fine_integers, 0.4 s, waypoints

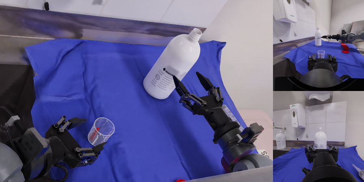R 510 -453 119, 98 18 0, 18 -98 1, 89. L 395 -169 54, 41 -87 -26, -91 -42 0, 68. Camera 4 213 702, 51 -55 -66, -34 -84 43
50986,-45285,11860,-21369,-1955,-21279,8911,39492,-16852,5370,17579,-11208,13409,6790

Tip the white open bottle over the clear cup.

49602,-45450,13235,-21394,-1920,-21234,8939,39192,-16487,7101,17556,-11181,13414,6828
